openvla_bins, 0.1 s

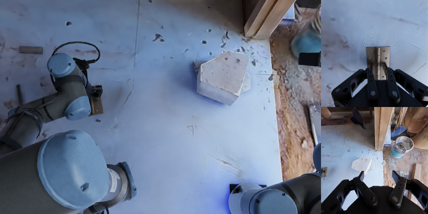R 385 -119 599, -1 -23 97, 100 0 1, 88. L -287 -33 1011, 2 29 96, 98 -19 4, 35. Camera 973, -1 -29 -96

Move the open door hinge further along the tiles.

128 128 128 128 128 128 255 128 128 128 128 128 128 0
